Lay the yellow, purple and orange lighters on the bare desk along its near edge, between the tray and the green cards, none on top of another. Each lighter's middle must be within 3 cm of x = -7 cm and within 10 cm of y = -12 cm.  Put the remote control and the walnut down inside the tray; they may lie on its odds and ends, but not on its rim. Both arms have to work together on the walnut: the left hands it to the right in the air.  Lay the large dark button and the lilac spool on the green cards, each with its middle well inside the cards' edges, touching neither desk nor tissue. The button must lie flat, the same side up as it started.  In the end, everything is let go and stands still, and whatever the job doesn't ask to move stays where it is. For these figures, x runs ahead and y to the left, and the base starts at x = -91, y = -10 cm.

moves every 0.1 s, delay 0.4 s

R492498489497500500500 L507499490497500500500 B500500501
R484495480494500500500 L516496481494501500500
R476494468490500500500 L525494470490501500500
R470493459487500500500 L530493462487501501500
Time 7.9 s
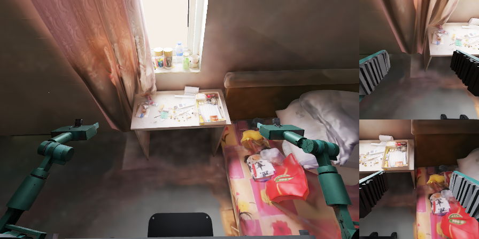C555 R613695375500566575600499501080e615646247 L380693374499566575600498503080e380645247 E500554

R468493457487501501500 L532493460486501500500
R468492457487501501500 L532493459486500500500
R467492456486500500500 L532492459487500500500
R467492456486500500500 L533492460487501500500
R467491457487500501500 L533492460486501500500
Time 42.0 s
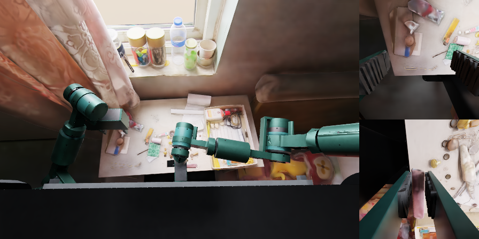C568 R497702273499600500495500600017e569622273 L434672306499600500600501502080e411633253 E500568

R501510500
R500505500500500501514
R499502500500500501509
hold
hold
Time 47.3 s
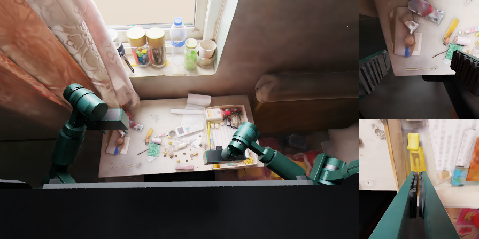C568 R544710280500600501600500506004e606635249 L434672306499600500600501502080e411633254 E500568

R507499501
R506498500
R506500500
R506501500
R506502500
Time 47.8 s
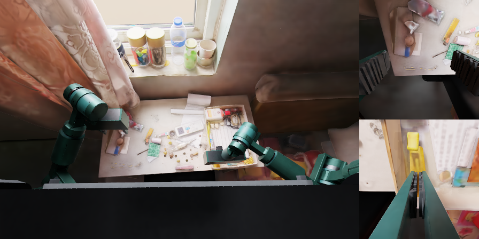C568 R544710280499600501600501507004e607635249 L434672306499600500600501502080e411633254 E500568

R503496500
R501490500
R500490500499500499531
R500491500499500499531
R500495500500500500522
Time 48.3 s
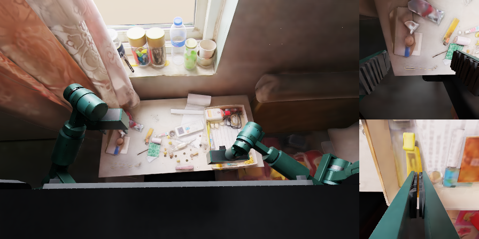C568 R548709280500600501600500506004e610635249 L434672306499600500600501502080e411633254 E500568

R499499500500500500511
hold
hold
hold
hold
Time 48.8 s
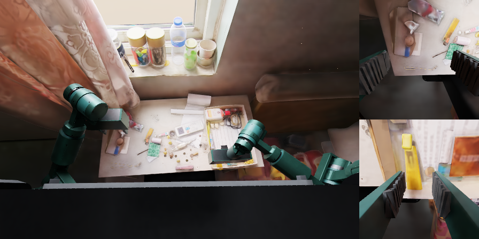C568 R549706279502600500600498506034e609635249 L434672306499600500600501502080e411633254 E500568

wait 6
R497505504
R493510508
R494513506
R498514502
R500511500
R500507500
R500504500500500501484
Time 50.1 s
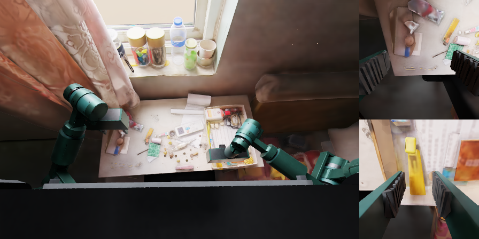C568 R547709281502600500600498507034e608635250 L434672306499600500600501502080e411633254 E500568

R500501500500500501484
R500500500500500500492
R500501500500500500492
R500501500500500500492
R500492502
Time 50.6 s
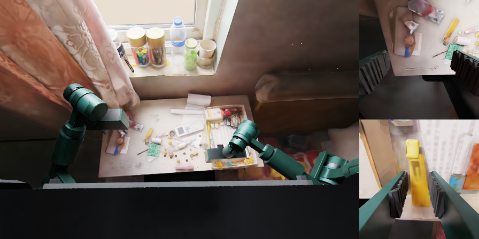C568 R546712282501600501600499506027e607635250 L434672306499600500600501502080e411633254 E500568

R500484503
R500484504
R500484504
R500492502
hold
hold
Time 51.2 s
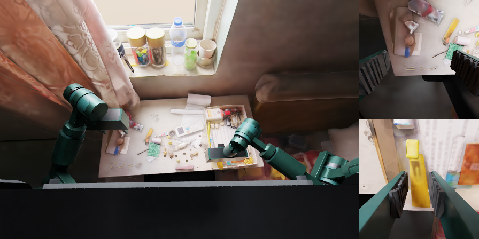C568 R546706282501600500600499506027e607635251 L434672306499600500600501502080e411633254 E500568

hold
R498486500
R497473500
R492480499501487500490
R487491498501474500490
R484496498500470500490
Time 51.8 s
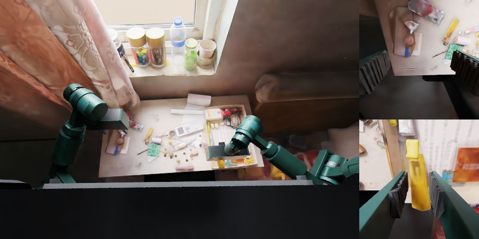C568 R547703283501600500600499506027e606635253 L434672306499600500600501502080e411633254 E500568

R483499499500469500490
R482500499500469500490
R481500498500469500490
R481500498500469500490
R481500498500470500490
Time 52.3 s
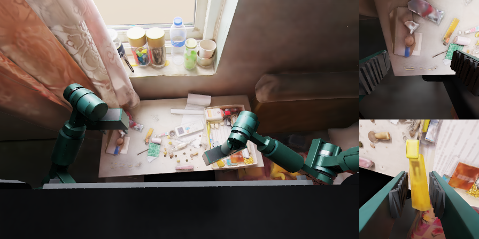C568 R539697282501600501584499554027e603634263 L434672306499600500600501502080e411633254 E500568

R482500499501470501490e487495514
R482501499501469501490e487495513
R485504498500471500490
R487506499500473500490
R491518499500485500490
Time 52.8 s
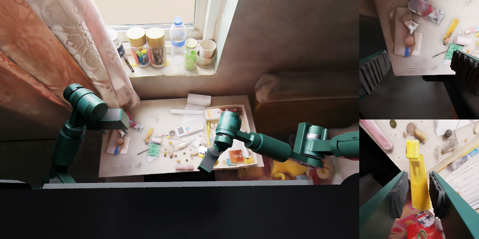C568 R529697281500600501544499590027e597631273 L434672306499600500600501502080e411633253 E500568

R493529499500497500490
R496529499
R499524500
R500516500
R500510499
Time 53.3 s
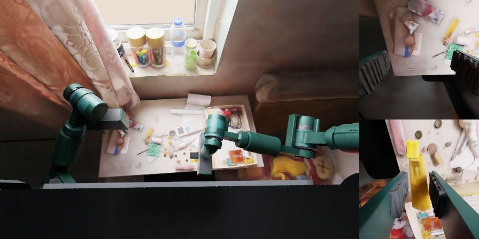C568 R523706280499600501509499600027e593629277 L434672306499600500600501502080e411633253 E500568

R500505500500500500514
R500502500500500500509
hold
hold
hold
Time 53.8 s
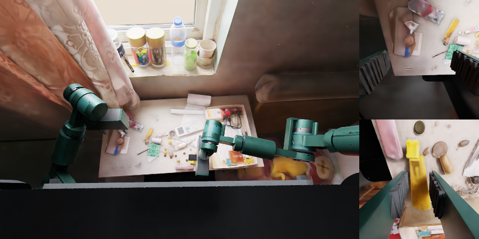C568 R523712280499600501509499600033e592630276 L434672306499600500600501502080e411633253 E500568

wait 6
R500487500
R500475500
R498466508500498500533
R497461515500497500533
R494476531500492500523
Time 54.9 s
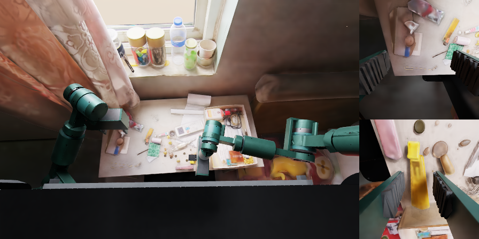C568 R523709279499600500509500600036e591629278 L434672306499600500600501502080e411633253 E500568

R491493545501488500512
R490498549501488500500
R490499549500488500500
R489499549500488500500
R489499549500488500500
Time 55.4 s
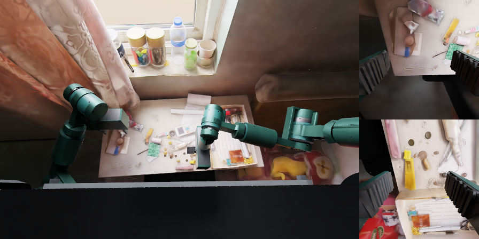C568 R520697291499600500496500600068e589625286 L434672306499600500600501502080e411633253 E500568

R490501542500490500500
R492503534500492500500
R496509519500496500500
R498515507
R499510502
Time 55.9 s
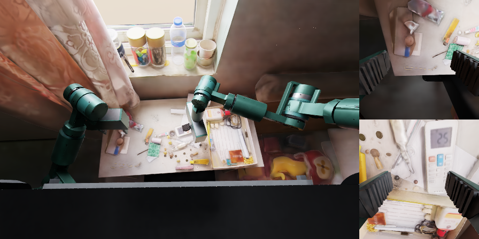C568 R515697317500600500474500596068e582616298 L434672306499600500600501502080e411633253 E500568

R500503500
hold
hold
R499512500
R498523501500499500500
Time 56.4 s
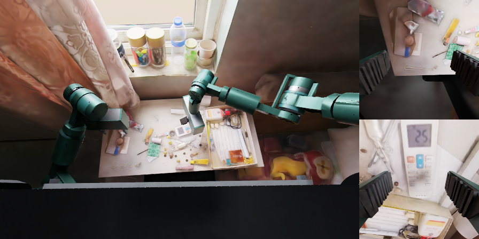C568 R513701323500600500470500595068e578612300 L434672306499600500600501502080e411633253 E500568

R498523500
R499519500
R499514500
R499511500
R499506500500500500480
R500502500500500500480
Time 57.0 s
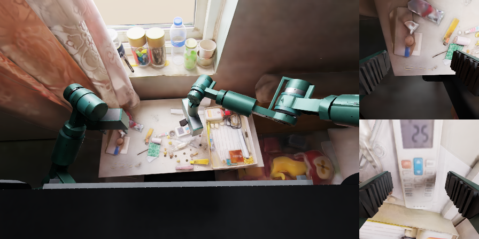C568 R513710323499600500469500595068e575612299 L434672306499600500600501502080e411633253 E500568

R500500500500500500488
R500500500500500500493
R500501500500500500493
R500500500500500500493
R500492499
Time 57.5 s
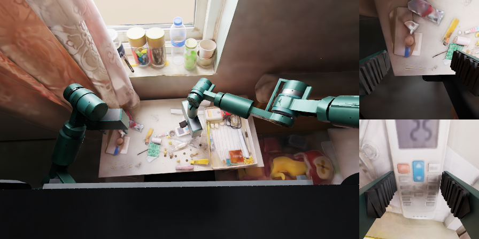C568 R513713323499600500469500595056e573612298 L434672306499600500600501502080e411633253 E500568

R500485499
R497483499
R497484499
R498492499
hold
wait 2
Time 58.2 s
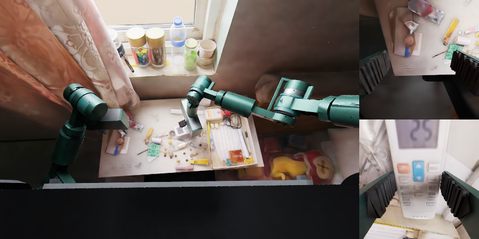C568 R511706321499600499469500595056e574612299 L434672306499600500600501502080e411633253 E500568

hold
R500486500 L504502501500508500461
R501471500 L508504502500516500461
R518476489500502500490 L512507503500524500471
R534484478500505500490 L515508503500530500482e479501521
R545495472500506500504 L516509503500532500493e478500524
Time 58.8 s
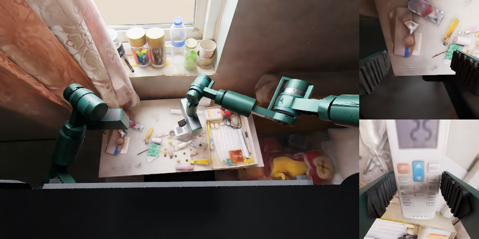C568 R511702321499600499469500595056e580614299 L435672306500600500600500494065e408633256 E500568

R547501471500506500500 L516509504500533500500
R547503470499506499490 L517509505500532500500
R546503470500506500490 L517509505500532500500
R546502471500506500504 L516508504500532500500
R547502470500506499500 L517508504500532500500
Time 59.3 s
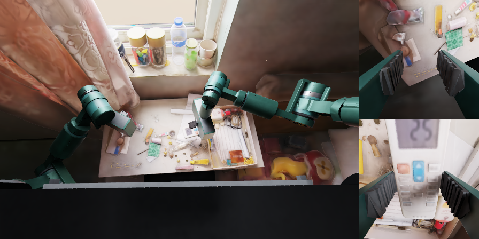C568 R530695310498600501479499598056e599619297 L444676308500600500579500439042e402633264 E500568

R545505471500506499490e543507476 L517508504500532500500
R543507472499506500490e543505474 L517509503500532500500e495493522
R527519482499504500504 L517509504500532500500e497492522
R514531492 L516508504500532500500
R504529497500501500490 L517508504500532499500
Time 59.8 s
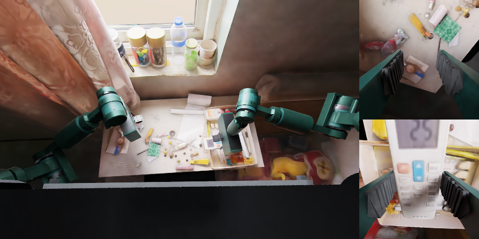C568 R552696296498600501489499599056e619624290 L452680309500600499534499406042e400631273 E500568

R500525499 L517509504500532500500
R500518499500500500504 L517508505501532500500
R500511499 L517508504500532500500
R499505500500499500514 L517509504500532500500
R499501500500499500509 L517508504500532500500
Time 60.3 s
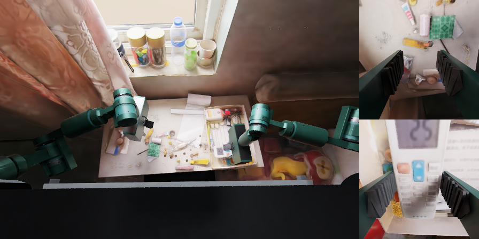C568 R560708292499600500494500600056e629625282 L462685311500600499472499404042e401626284 E500568

L517508504500532500500
L518508504500532499500
R500486500 L518508504500532499500
R500471500 L517508504501532500500
R500459500 L517508504501532500500
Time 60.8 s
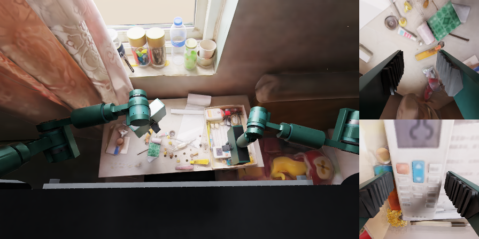C568 R560711292499600500493500600065e629626282 L471690314500600499417499445042e406620293 E500568

R501451500 L518508504500532500500
R501459501 L518508504500531500500
R500469501 L518508504500532500500
R500484500 L518508503500532500500
R500497501 L518508503500532500500
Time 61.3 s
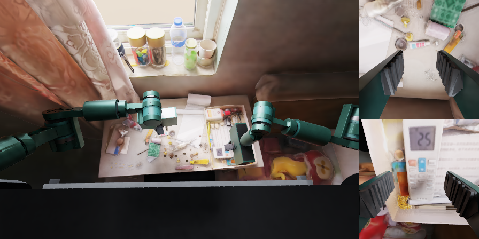C568 R560694290499600500493500600065e629624284 L480694316500600499400500499042e413615299 E500568

L514510503500526500500
L511510502500520499500
L506515501500511500500
L502519501
Re501497506 L502511500
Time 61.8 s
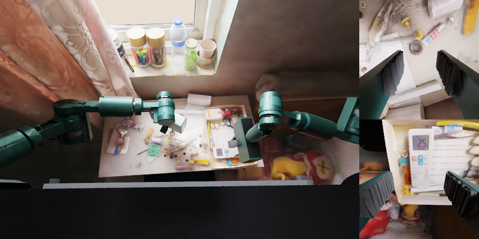C568 R560686290499600500492500600065e628623288 L489699318500600499418500558042e423609300 E500568

Re501497506 L501503499
hold
hold
hold
L501510497500501499500
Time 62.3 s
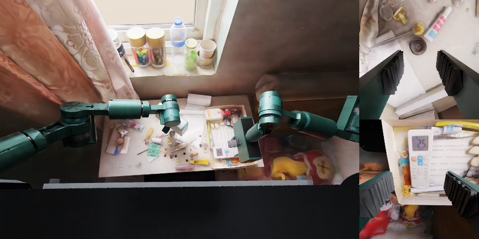C568 R560686291498600500493500600065e628622289 L490705319499600499422500562042e428609298 E500568

L502519495501503499500
L501519496
L501516498
L500511500
L500506499
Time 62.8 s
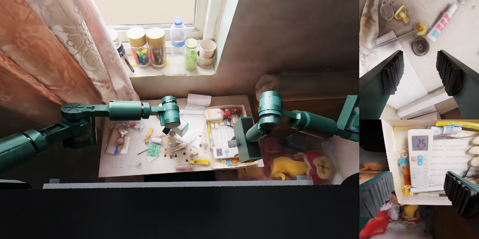C568 R560686291498600500493500600065e628622289 L491710317500600500423500564042e429610296 E500568

L500503500
Le503497503
L501500500500500500480e502497503
L500500500500500500480
L500500500500500500488
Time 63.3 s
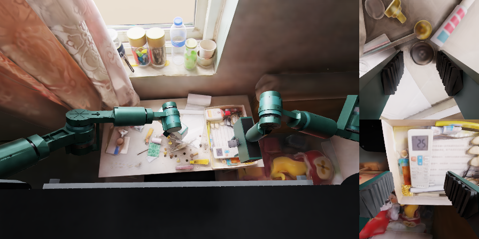C568 R560686291498600500493500600065e628622289 L491714317500600500424500565042e431610293 E500568

L500501500500500500491
L500501499500500500491
L500500500500500500491
L500494500
L500487500
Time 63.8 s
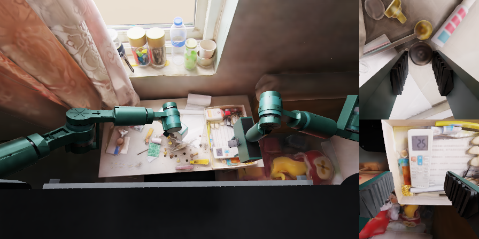C568 R560686291498600500493500600065e628622290 L491714317500600500424500565031e431610294 E500568

L500486501
L500487501
L499493501
hold
hold
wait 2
